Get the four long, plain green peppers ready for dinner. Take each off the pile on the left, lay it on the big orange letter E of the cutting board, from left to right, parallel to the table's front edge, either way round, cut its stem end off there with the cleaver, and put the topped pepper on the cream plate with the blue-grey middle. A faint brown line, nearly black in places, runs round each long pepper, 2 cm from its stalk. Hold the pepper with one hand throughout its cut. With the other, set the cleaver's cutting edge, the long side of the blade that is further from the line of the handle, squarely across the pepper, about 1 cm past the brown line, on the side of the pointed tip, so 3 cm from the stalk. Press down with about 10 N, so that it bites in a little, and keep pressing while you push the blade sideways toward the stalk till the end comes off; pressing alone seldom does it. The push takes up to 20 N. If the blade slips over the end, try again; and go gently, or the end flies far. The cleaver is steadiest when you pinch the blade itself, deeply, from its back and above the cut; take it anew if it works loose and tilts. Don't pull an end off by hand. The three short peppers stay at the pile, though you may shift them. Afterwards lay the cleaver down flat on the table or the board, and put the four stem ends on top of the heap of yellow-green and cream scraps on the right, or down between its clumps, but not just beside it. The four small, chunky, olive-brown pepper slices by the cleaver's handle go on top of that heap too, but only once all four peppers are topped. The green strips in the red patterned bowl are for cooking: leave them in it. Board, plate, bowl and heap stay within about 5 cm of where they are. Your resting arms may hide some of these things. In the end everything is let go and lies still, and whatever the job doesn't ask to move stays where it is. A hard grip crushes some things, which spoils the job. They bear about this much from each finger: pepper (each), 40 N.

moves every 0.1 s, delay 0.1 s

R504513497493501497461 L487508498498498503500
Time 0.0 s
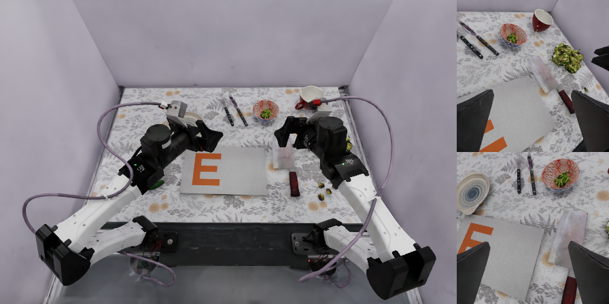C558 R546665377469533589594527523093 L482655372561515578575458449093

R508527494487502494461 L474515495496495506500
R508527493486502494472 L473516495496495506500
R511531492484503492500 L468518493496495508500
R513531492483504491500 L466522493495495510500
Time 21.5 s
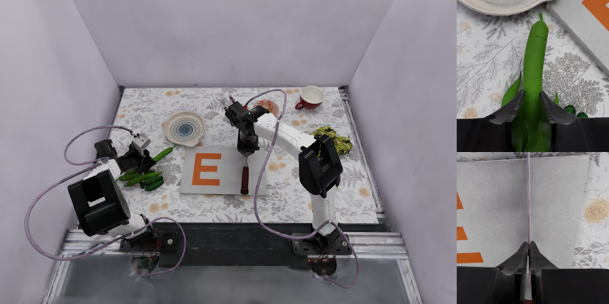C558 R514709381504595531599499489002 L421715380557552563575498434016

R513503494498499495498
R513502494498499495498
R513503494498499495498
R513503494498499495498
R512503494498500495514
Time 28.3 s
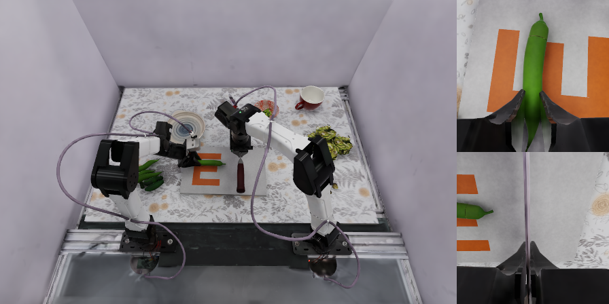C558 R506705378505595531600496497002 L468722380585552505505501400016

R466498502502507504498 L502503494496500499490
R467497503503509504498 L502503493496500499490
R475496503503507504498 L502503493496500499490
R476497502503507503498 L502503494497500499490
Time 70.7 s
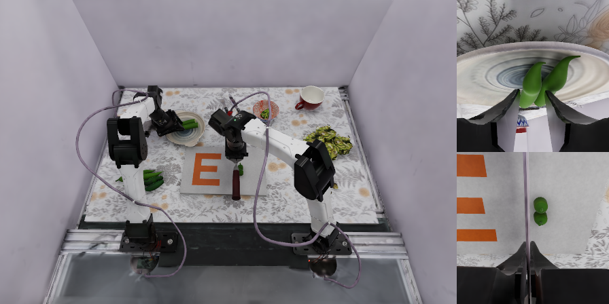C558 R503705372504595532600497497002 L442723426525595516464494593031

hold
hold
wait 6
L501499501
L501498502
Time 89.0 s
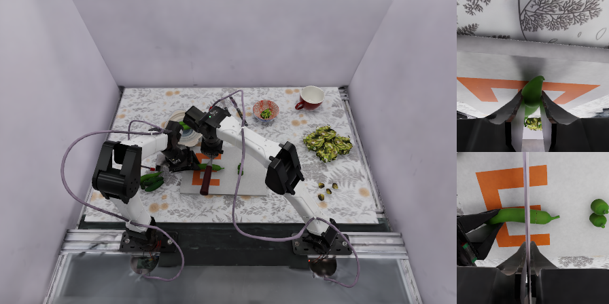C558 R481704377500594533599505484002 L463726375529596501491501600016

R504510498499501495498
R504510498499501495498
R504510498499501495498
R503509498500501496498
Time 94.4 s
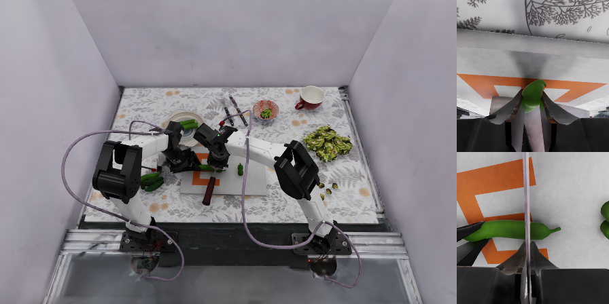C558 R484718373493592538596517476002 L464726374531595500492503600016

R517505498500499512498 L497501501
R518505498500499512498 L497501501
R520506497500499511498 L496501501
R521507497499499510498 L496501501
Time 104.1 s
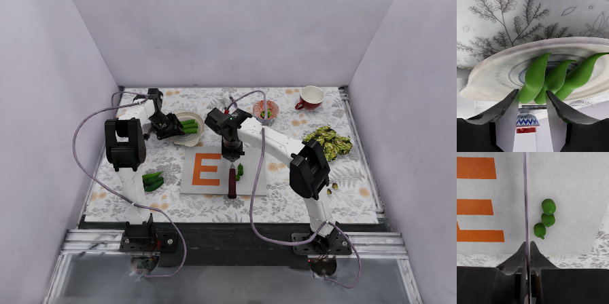C558 R500704373503595532600498496002 L443721419525596514468495595032

L499456488502507501500
L498467483501514501500
L497482478500521502500
L496491474499525502500
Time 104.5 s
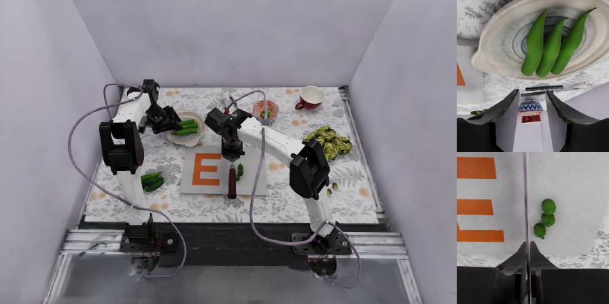C558 R500704373503595532600498496002 L443710417525596515474492596032

L497494472499528502500
L498493472500530502500
L498494473501531502500
L498495472501532502500
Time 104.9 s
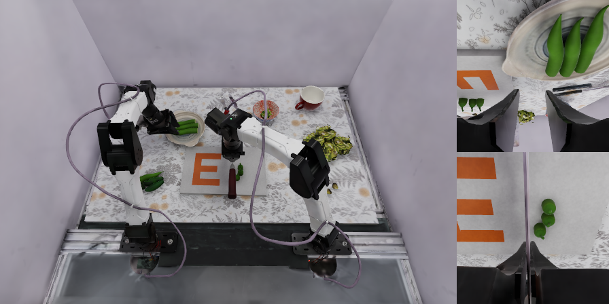C558 R500704373503595532600498496002 L441709410525597506499494600032

L497495472501532502500
L496495472501532502500
L494495472501531502500
L492495472501531503500
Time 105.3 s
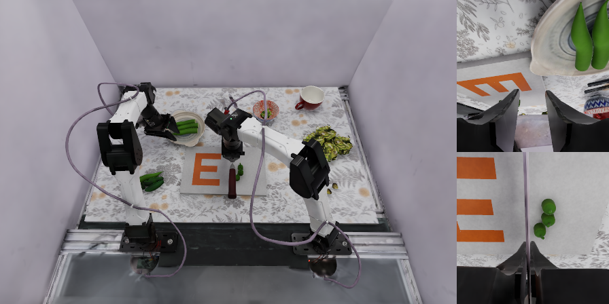C558 R500704373503595532600498496002 L440710402525597498528495596032

L491495472501531503500
L490496471501531503500
L489497471501532503500
L489499471501532503500
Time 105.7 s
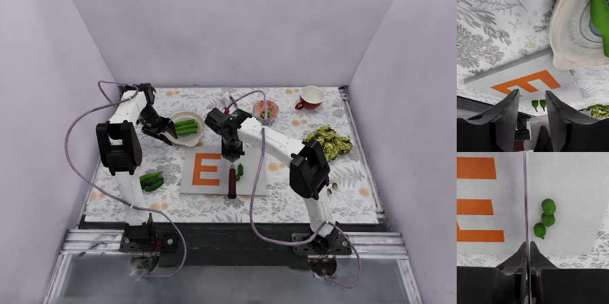C558 R500704373503595532600498496002 L438708396521597493553494584032

L489501472500532503500
L489502473500532503500
L489502475501532503500
L489502475501532503500
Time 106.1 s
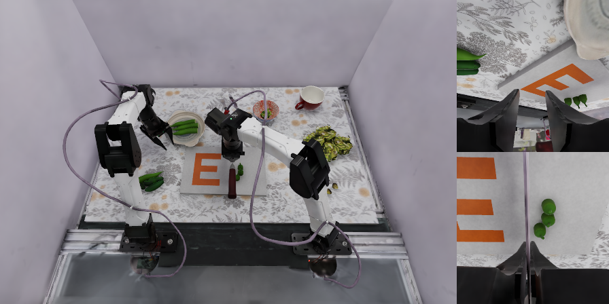C558 R500704373503595532600498496002 L434708391517598490575494566032

L489501475501532503500
L488501477501532503500
L488501478501532503500
L488502478501532502500
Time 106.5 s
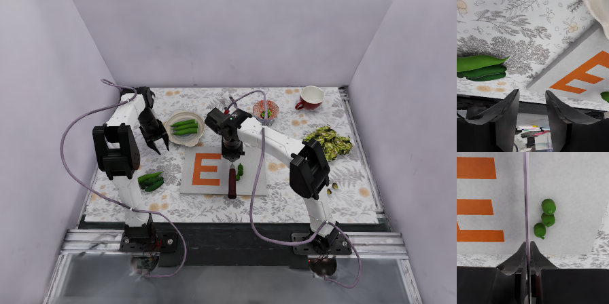C558 R500704373503595532600498496002 L430708385512599488590495542032

L488502479502533502500
L489503480502533502500
L488503483503533502500
L489504485504533503500
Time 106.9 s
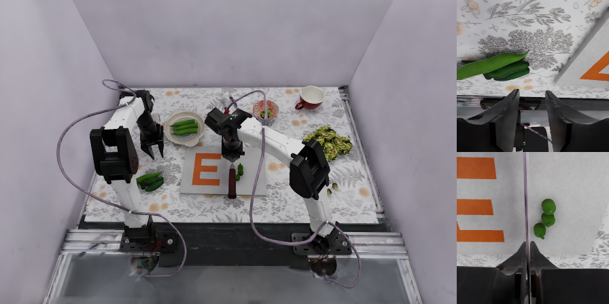C558 R500704373503595532600498496002 L426708379507599486599495515032

L490504488504533502500
L492504490504533501500
L493504494504533500500
L494505494504533500500
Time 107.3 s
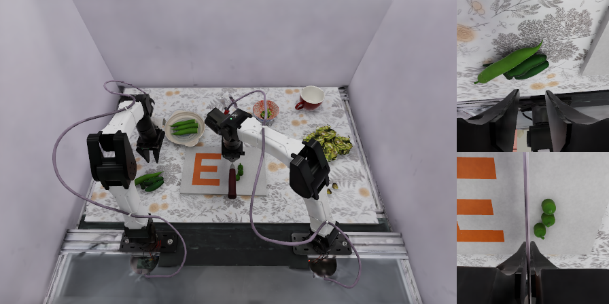C558 R500704373503595532600498496002 L422708375502599487599496487032

L495505495504534500500
L495504495504534500500
L495504496504534500500
L495504496504533499500
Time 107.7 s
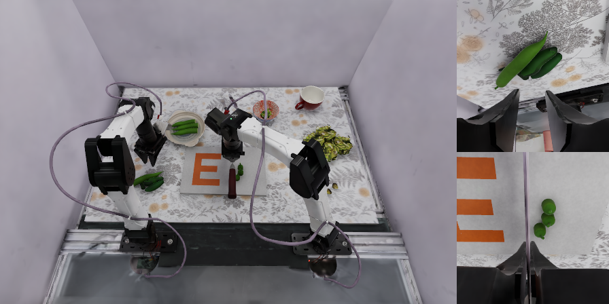C558 R500704373503595532600498496002 L420708372500599490591496459032

L495506496503533499500
L496506496503533499500
L496507497503533499500
L496507497504533499500
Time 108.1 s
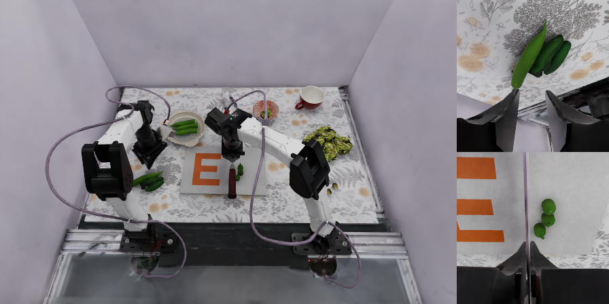C558 R500704373503595532600498496002 L417708370499600492575496434032

L497508499504533499500
L498508499504533499500
L497514499503527500500
L497518499502520500500
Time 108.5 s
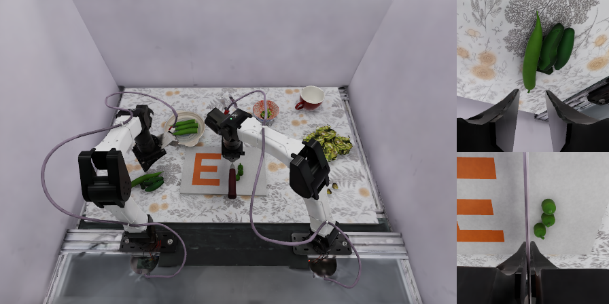C558 R500704373503595532600498496002 L416709368499600496553497416032

L498519499501513500500
L499518502501508500500
L501516503502505500500
L501516502502503500500
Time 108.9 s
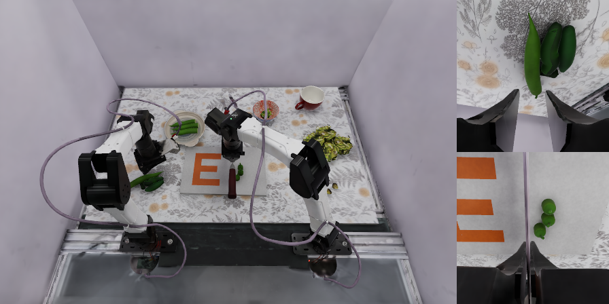C558 R500704373503595532600498496002 L415713367499600496542497409032

L501516501
L501515501
L501515501
L501514500
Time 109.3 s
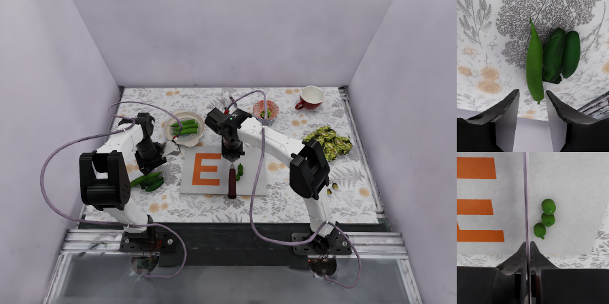C558 R500704373503595532600498496002 L415716368499600498541499409032

L501512499
L501509499
L501508499
L501508498
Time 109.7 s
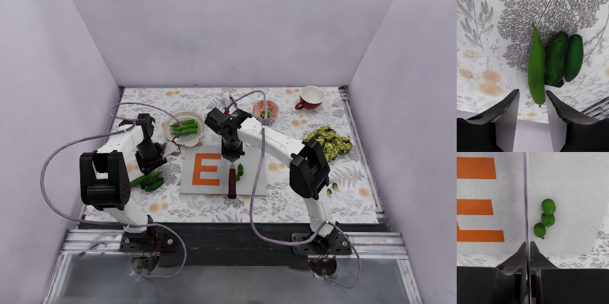C558 R500704373503595532600498496002 L415717368499600499541500409032

L501507498
L501506499
L501504500
L501503499
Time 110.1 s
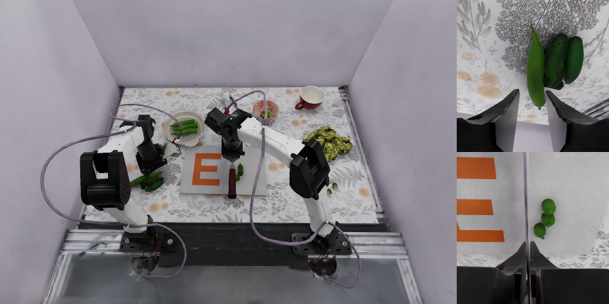C558 R500704373503595532600498496002 L415718368499600499540499409032

L501502499
hold
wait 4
L495501497496499507500
L490502494492499514500
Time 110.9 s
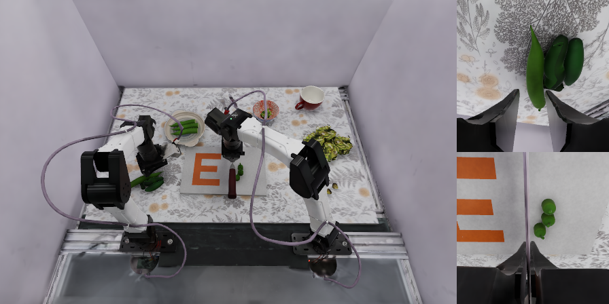C558 R500704373503595532600498496002 L415719368498600498540499409032

L486502492489498520500
L484499492489497524500
L487494496494496519500
L490490500498496513500
